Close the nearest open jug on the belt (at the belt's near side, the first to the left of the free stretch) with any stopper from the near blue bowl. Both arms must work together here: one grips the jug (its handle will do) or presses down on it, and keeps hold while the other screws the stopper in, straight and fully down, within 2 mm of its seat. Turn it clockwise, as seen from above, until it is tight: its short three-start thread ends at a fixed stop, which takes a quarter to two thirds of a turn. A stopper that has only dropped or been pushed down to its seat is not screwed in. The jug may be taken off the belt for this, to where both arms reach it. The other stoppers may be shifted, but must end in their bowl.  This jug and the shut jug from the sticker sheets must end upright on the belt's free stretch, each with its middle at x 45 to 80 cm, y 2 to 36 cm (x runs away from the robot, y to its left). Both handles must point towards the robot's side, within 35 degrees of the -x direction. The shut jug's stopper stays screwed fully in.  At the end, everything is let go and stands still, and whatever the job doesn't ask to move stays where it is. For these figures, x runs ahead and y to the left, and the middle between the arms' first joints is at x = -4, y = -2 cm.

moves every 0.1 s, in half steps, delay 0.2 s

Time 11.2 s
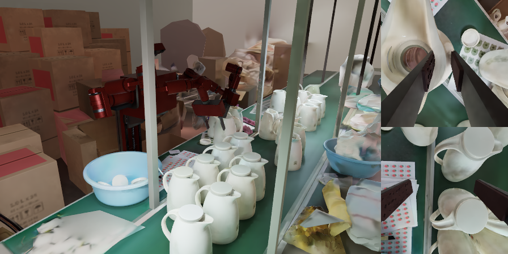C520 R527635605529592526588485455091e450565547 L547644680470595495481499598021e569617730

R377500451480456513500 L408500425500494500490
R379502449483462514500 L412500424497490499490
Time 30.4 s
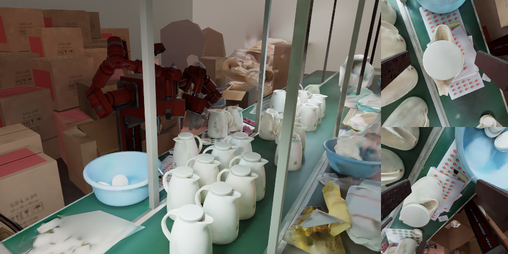C520 R472634584500600500400500499094e423536543 L491636613470593478442501582094e539606676

L499528498
L499532498
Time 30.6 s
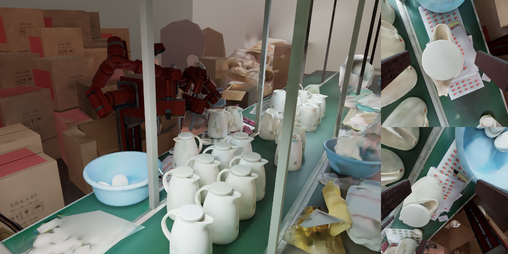C520 R472634584500600500400500499094e423536543 L491638613469593478443500582094e539607677

L500534500
L502530499
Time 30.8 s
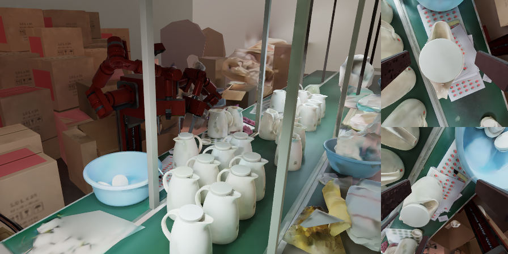C520 R472634584500600500400500499094e423536543 L491641613469593478443500582094e539610677

L502526499
L500518500
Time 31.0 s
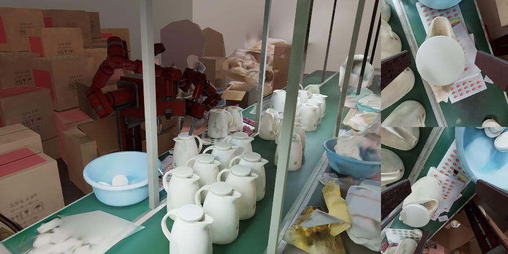C520 R472634584500600500400500499094e423536543 L491644613469593478443500582094e539612678

L500510500
L500504500502500499460
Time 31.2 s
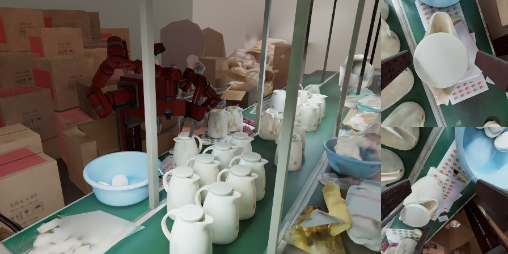C520 R472634584500600500400500499094e423536543 L491646613469593478443500582094e539613678

L500502500502500499460
L500500500500500500460
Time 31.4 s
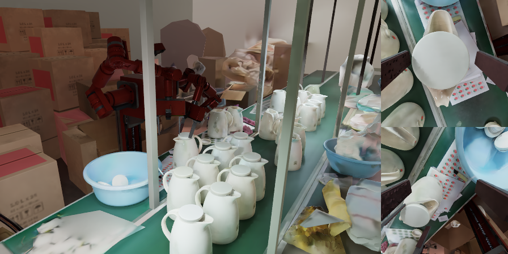C520 R472634584500600500400500499094e423536543 L491647613470593478442500582079e539614679

L500500500500500500460
L500500500500500500460
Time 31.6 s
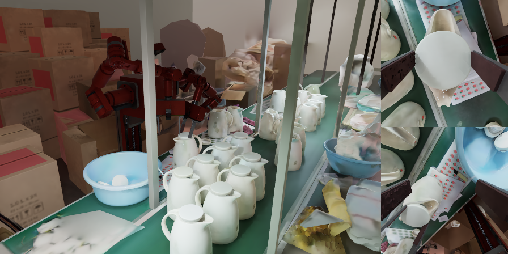C520 R472634584500600500400500499094e423536543 L491647612470593478442501582077e539614679

L500500500500500500460
hold
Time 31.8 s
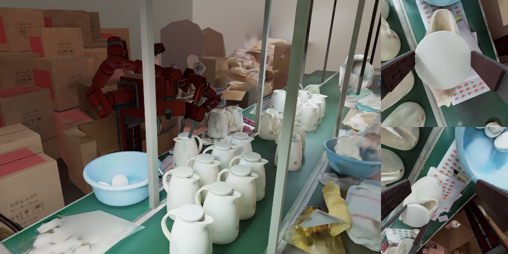C520 R472634584500600500400500499094e423536543 L491647612470593478442501582077e539614679

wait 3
L500490500
L500478500
L508462509
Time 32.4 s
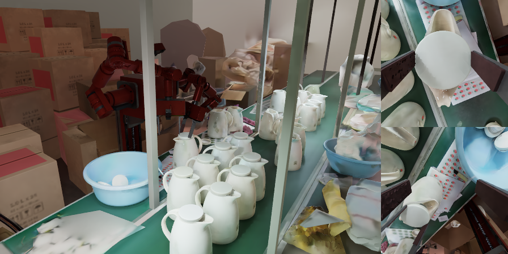C520 R472634584500600500400500499094e423536543 L491647613470593478442500582077e539613678

L515448514
L543466546
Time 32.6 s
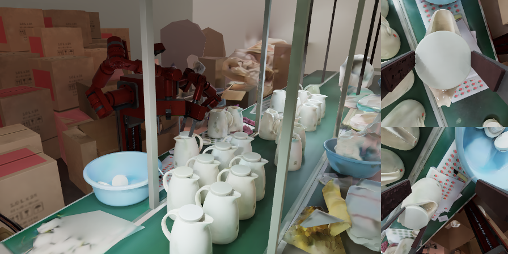C520 R472634584500600500400500499094e423536543 L492643614470593479442500582077e540611678

L568484575499498498490
L584496588
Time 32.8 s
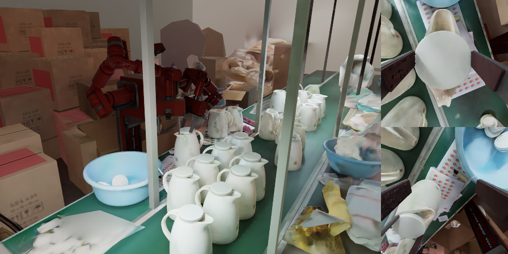C520 R472634584500600500400500499094e423536543 L495638617470593478443501582077e543610681

L584498588500496500490
L582498589
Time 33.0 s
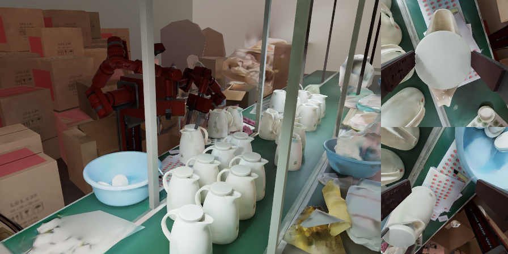C520 R472634584500600500400500499094e423536543 L504638627471593478442501581077e549612687

L583498591
L585500590500496500490
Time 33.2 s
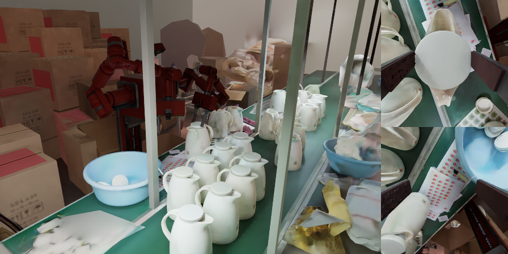C520 R472634584500600500400500499094e423536543 L513638637471593478441500580077e555614695

L587500589500494500490
L590498576500488500490e528520577
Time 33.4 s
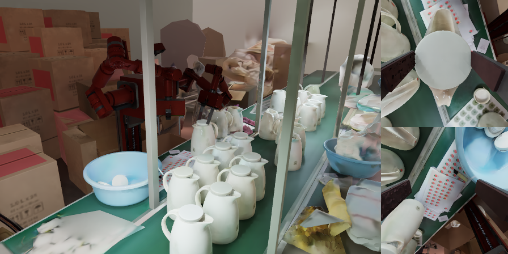C520 R472634584500600500400500499094e423536543 L522638646471593478440500580077e561616704

L595498566500480500490e522516572
L603500549498472501490
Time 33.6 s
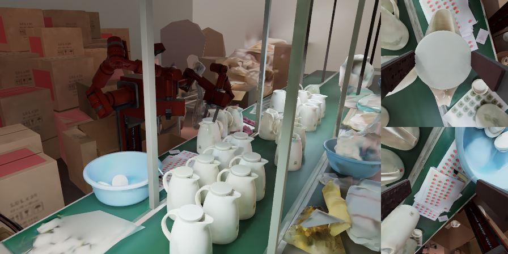C520 R472634584500600500400500499094e423536543 L532638655472593477437500577077e564617713

L610500537500464500490
L615500523500456500490
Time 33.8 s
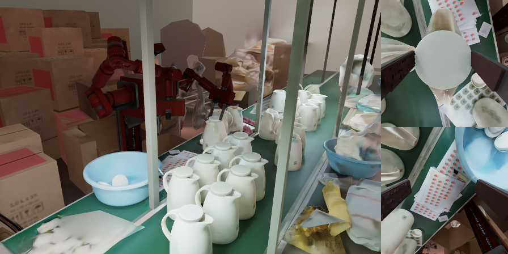C520 R472634584500600500400500499094e423536543 L542638661474593474430500571077e567618720

L619500511500450500490
L607500505500446500490
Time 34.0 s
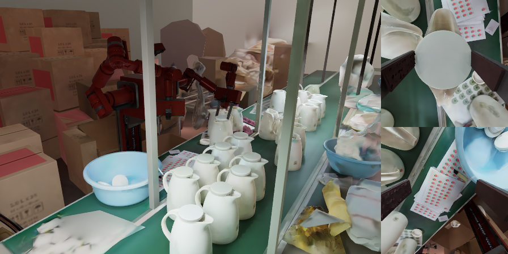C520 R472634584500600500400500499094e423536543 L554638663478593471420500559077e568618726

L595500501500446500490
L579502495498446501490
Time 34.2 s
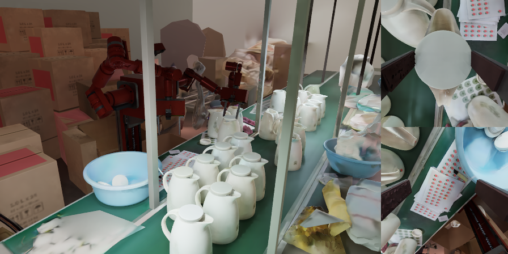C520 R472634584500600500400500499094e423536543 L566638664485593467409500542077e569617730

L565502492499446498490
L550504488499446498490
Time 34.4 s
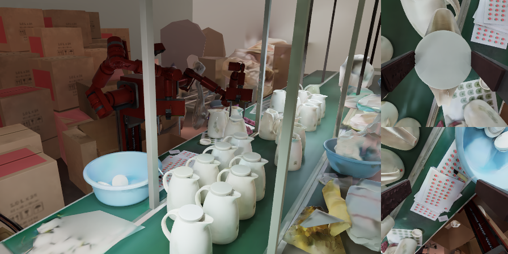C520 R472634584500600500400500499094e423536543 L574638663491593465403499523077e570617732

L539504486500448500490e493514478
L533504485500448500490e491514472
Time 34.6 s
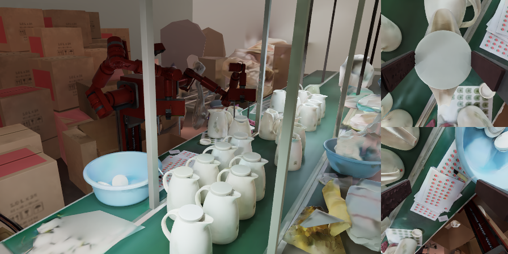C520 R472634584500600500400500499094e423536543 L580639663499593464400500502077e569618731

L532504483499448498490
L533506485499448498490
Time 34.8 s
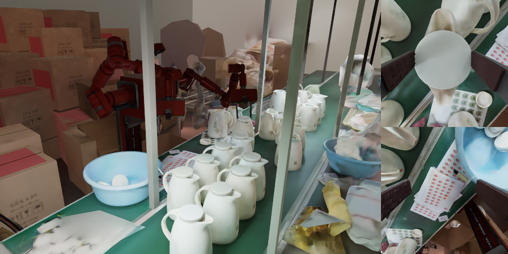C520 R472634584500600500400500499094e423536543 L584639661506593465402500482077e569619729

L533506485500446500490
L532504483500448500490
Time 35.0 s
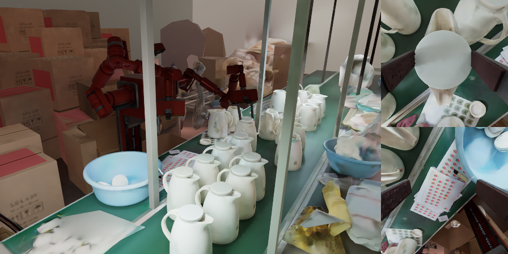C520 R472634584500600500400500499094e423536543 L587640660514593466407500463077e568620726

L532504483499448498490
L529508485499454498490
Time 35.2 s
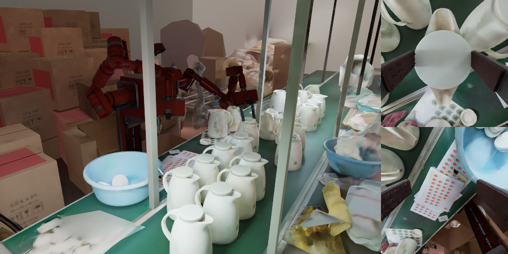C520 R472634584500600500400500499094e423536543 L591641658520593470417500445077e567620723

L524512489500462500490
L516520492500474500490
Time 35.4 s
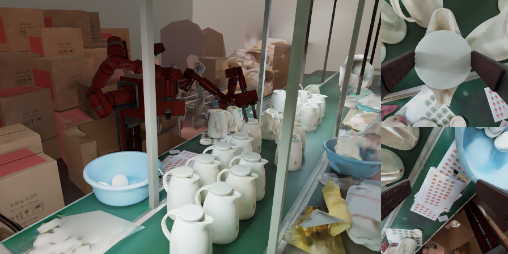C520 R472634584500600500400500499094e423536543 L594642657526593474428501431077e566620720

L510528493500486500490
L503530498500494500490
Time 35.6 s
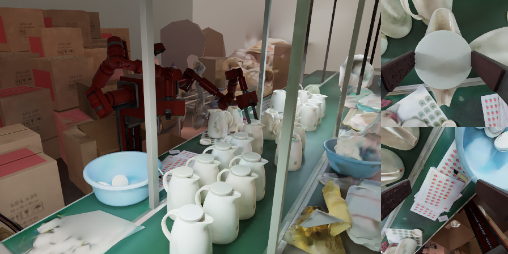C520 R472634584500600500400500499094e423536543 L596643656528593477436501424077e565621718

L500528500
L502520499
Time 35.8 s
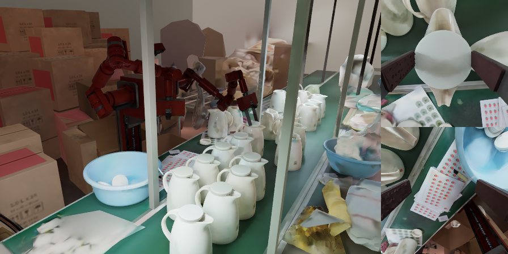C520 R472634584500600500400500499094e423536543 L596647656529593478437501422077e564623718

L502512499
L500506500e495510496
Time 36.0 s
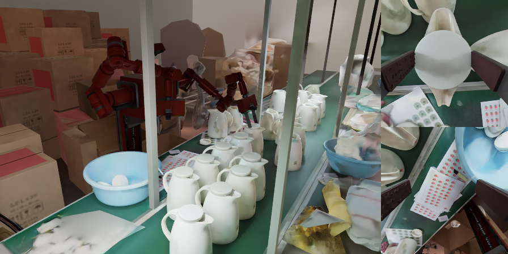C520 R472634584500600500400500499094e423536543 L595649655529593478437500422077e564624718

Le494508495
hold
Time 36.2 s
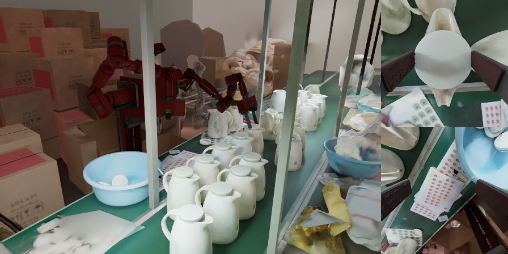C520 R472634584500600500400500499094e423536543 L596649655529593477438500422077e564625718

hold
hold
